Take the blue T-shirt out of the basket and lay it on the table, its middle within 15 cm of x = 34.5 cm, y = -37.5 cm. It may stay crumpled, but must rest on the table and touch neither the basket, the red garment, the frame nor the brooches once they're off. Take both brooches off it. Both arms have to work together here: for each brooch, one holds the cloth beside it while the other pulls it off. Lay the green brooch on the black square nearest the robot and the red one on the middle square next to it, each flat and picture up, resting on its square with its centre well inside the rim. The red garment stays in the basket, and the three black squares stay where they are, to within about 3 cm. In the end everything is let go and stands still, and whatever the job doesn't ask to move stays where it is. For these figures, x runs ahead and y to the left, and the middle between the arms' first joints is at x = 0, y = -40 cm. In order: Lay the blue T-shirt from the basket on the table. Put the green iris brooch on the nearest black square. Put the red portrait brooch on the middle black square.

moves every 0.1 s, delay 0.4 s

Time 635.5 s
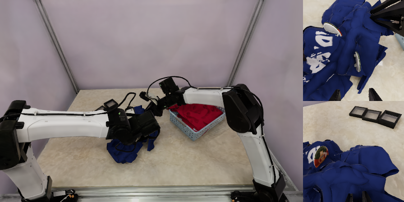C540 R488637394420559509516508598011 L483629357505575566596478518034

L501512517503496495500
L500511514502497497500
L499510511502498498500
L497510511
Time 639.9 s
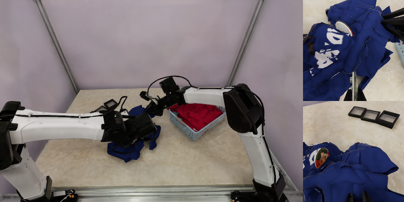C540 R489636394420559510517507598011 L480629356505574567590468529005

R498500497 L499494499
R498500497 L499495501
R498500498 L500498502
R499500498
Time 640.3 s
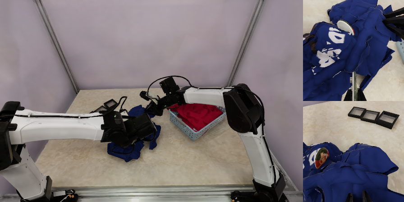C540 R489636394420559510517507598011 L480628355505574567591469528005

L502500501
L502500501
hold
hold
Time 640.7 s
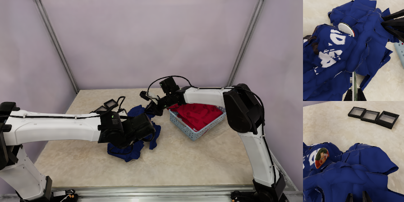C540 R489636394420559510517507598011 L479627355505573568590468528005

hold
hold
hold
hold
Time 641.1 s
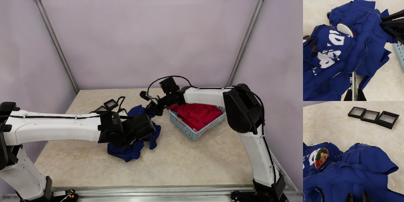C540 R489636394420559510517507598011 L479627355506572569590467528005

hold
hold
hold
hold
hold
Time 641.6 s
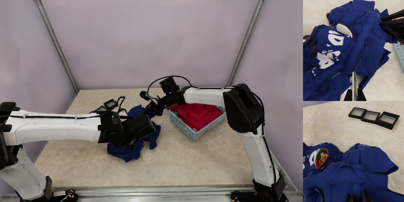C540 R488636394419558510517507598011 L479627355506572569590466528005

hold
L495501503498500499497
L489500507498501498497
L478499516496501495497
L471495524494502491497
L476493522494502490497
L479493522494504488497
L482496520493506488497
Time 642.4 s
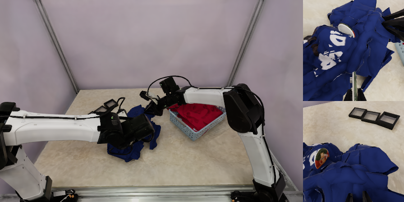C540 R488636394419558510517507598011 L477628356505573568591468527005

L478499522492507488497
L483496519493506489497
L486495519494507488497
L486496519493508487497
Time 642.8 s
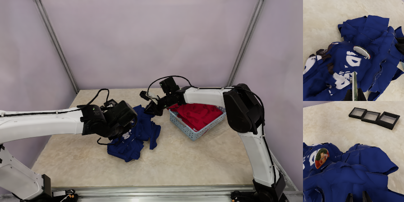C540 R488636394419558510517507598011 L466627364508575566588463531005

L480497522493508486497
L484496519494507488497
L487496518495508488497
L488497518495510487497
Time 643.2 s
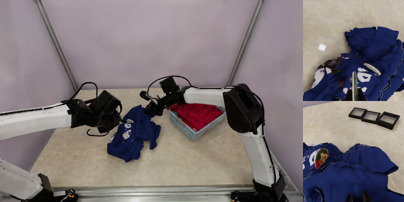C540 R488636394419558510517507598011 L456626371515578561585459533005

L482498523495509486497
L486497520496507488497
L489501520497508488497
L492504522496510487497
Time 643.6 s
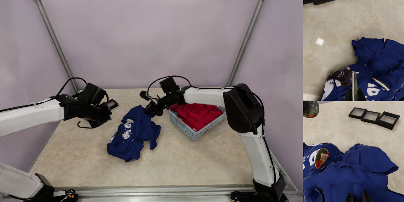C540 R488636394419558510517507598011 L446627378521581555581455536005

L485506528496509486497
L487502526498507488497
L491499526500508487497
L492499527501509487497
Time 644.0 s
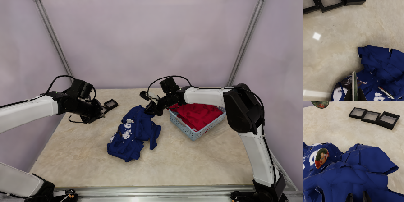C540 R488636394419558510517507598011 L437629383527582551578451538005

L485502533500508486497
L486502530500506488497
L487502528500507488497
L487501527501507487497
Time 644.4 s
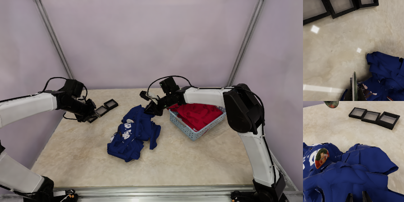C540 R488636394419558510517507598011 L428634388533583545575448541005

L482504530500507486497
L484504524499506487497
L486505520498506488497
L492502517498507488497
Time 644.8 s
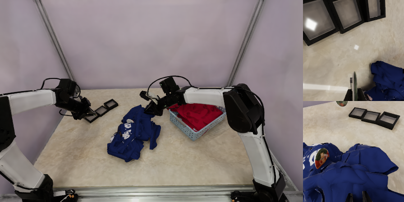C540 R488636394419558510517507598011 L420638396538582542572445542005

L494500517499507488497
L493501515499505488497
L493501511498504489497
L497499509499504489497
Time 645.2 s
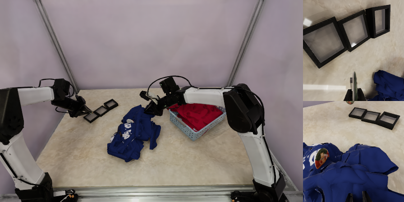C540 R488636394419558510517507598011 L411642403543581540569442543005

L500498509499504490497
L501497507499504490497
L500497507499503491497
L500497507499503491497
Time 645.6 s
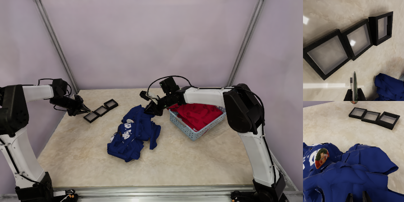C540 R488636394419558510517507598011 L407644408548580537568440542005

L500497507500502491497
L502497506500502491497
L503496505500502491497
L504495504500502491497
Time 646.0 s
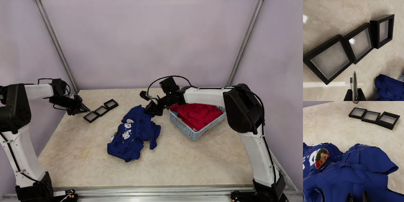C540 R488636394419558510517507598011 L405645409549579535567439542005

L505494504500502491497
L505494504500502492497
L505494504501502492497
L505495504501502492497
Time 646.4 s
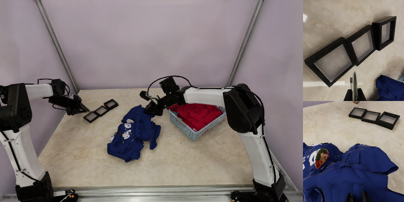C540 R488636394419558510517507598011 L404646410550579535567439542005

L505495503501501493497
L505496501500501494497
L505496500500501496497
L503497500
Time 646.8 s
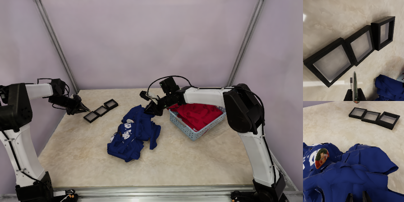C540 R488636394419558510517507598011 L404645411552578534566438542005

hold
hold
hold
hold
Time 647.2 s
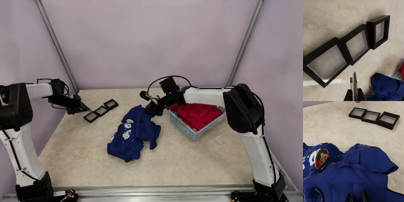C540 R488636394419558510517507598011 L405644411556576534563434541005

L498509502
L497516503
L497516503
L497516504
L497514504
L498514503
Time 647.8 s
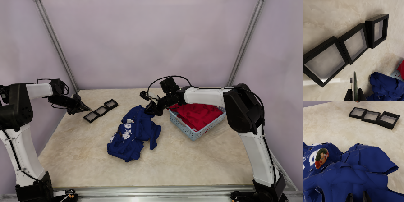C540 R488636394419558509517507598011 L405645411557575533563434541005

L498516502
L498516500
L498516499
L499513499
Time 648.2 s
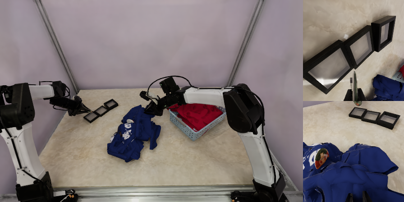C540 R488636394419558509517507598011 L405649412557575533562434542005

L499512498501500501509
L499512498
L500511498501500501514
L499509498500500500510
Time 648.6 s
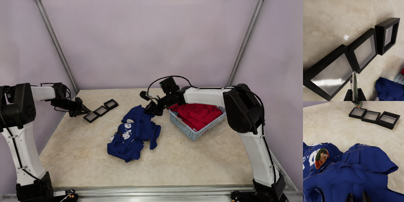C540 R488636394419558509517507598011 L404651413557575533563434542005

L499508498500500500506
L500507498
L500506498
L501505498
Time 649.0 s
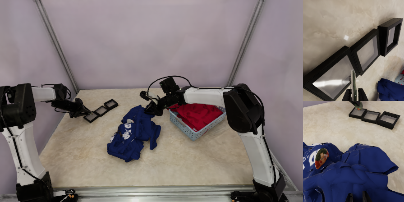C540 R488636394419558509517507598011 L404653413557575534563434541012

L501505498
L500504498
hold
hold
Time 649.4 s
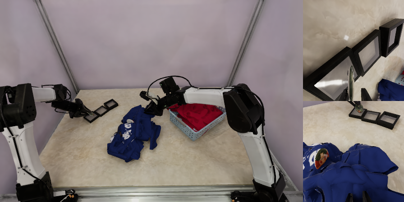C540 R488636394419558509517507598011 L404654413557575534562434542015

hold
hold
hold
L498500499
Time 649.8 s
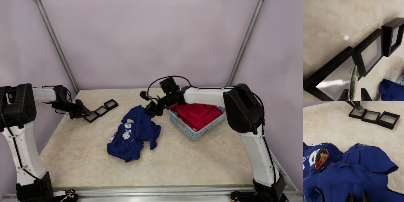C540 R488636394419558509517507598011 L404655412557575534563434541015

L495500497500500500510
L493500495500500500510
L487496490501501500512
L483491488501503501506
L483476485506510502500
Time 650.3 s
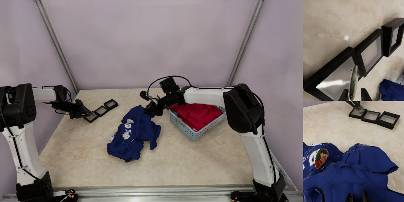C540 R488636394419558509517507598011 L404655412557575534563434541017

L485461483510516503500
L501447484517526504500
L515434486524533505500
L532432486528538505500
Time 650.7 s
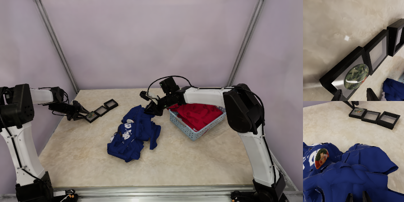C540 R488636394419558509517507598011 L400656410557575534563434540029

L544436483529541505500
L552443482529543506500
L554447480529543506500
L551448480530542505500
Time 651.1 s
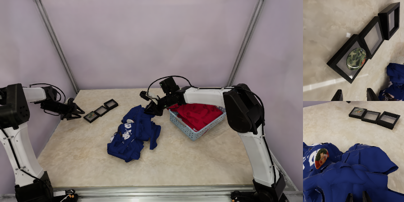C540 R488636394419558509517507598011 L397648406561573531571432519029

L549446480530542505500
L548448480531542505500
L550452479530542505500
L552463476530542505500
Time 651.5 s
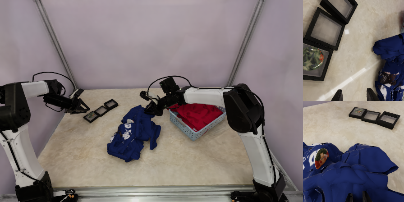C540 R488636394419558509517507598011 L411637402569569522573437472029

L553472474529541504500
L553482474529541505500
L552487475529541505500
L551492476530540506500
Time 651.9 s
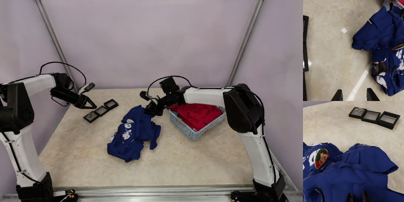C540 R488636394419558509517507598011 L425628398572568512555454431029

L549496477530540506500
L544499480529537507500
L539501482528534507500
L527500488523526506500
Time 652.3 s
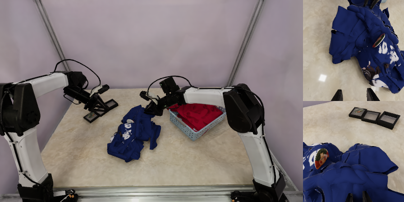C540 R488636394419558509517507598011 L442627391573568499521476405029

L517499493517518505500
L506498498511510505500
L501497501507505504500
L500496501505502504500
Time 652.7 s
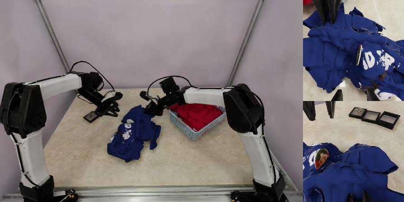C540 R488636394419558509517507598011 L457628384569572489485500401029

L500495500504501503500
L501495500503501503500
L501495499502501503500
L501494499502501502500
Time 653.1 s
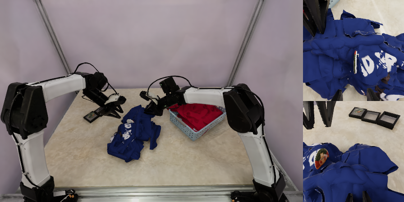C540 R488636394419558509517507598011 L460629383566574489474509404029

L500494500
L499494500
L499495500
L499496499
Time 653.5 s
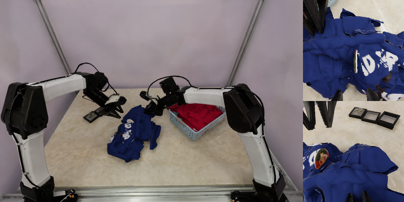C540 R488636394419558509517507598011 L460630383565575489472511404029

L499496498
L499497498
L500497499
L500497499
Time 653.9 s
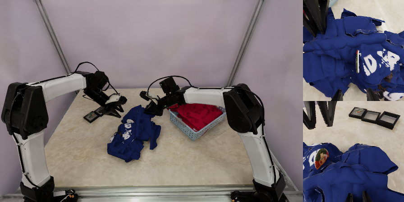C540 R488636394419558509517507598011 L460629384564576490472512405029

L500497500
L500498500
hold
hold
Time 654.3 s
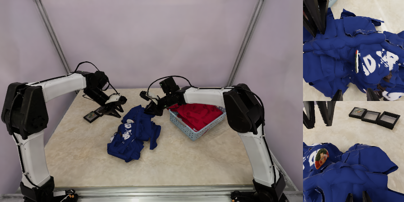C540 R488636394419558509517507598011 L460629384564576490472511405029

hold
hold
L503505499496500498500
L506509499493501496500
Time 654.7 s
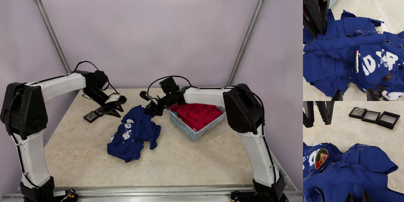C540 R488636394419558509517507598011 L460628384564576490472512405029

L512517497488503494500
L517523495484504492500
L517527495483504492500
L517527492485503494500
L517520491490502495500
L518515492493502495500
L517515493494501496500
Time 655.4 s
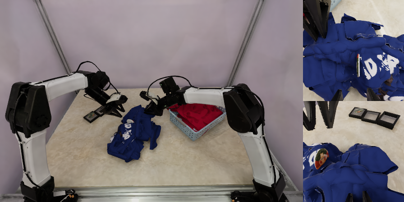C540 R488636394419558509517507598011 L462630384567573486471508405029

L514518494494500497500
L511520494493499498500
L511521494493499498500
L512521494493499498500
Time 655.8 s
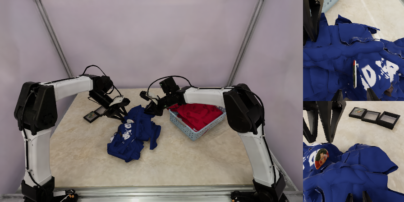C540 R488636394419558509517507598011 L465633382568570479468503405029

L511520494493500498500
L509518495493500498500
L507517495493500498500
L505517496493499499500
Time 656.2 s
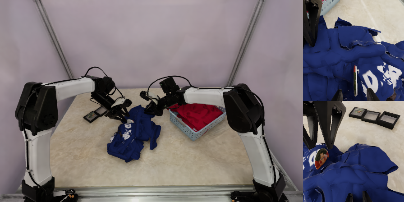C540 R488636394419558509517507598011 L467635382569570479468503405029

L505517495493499499500
L505517495492499499500
L504516495493500499500
L503511497495500499500
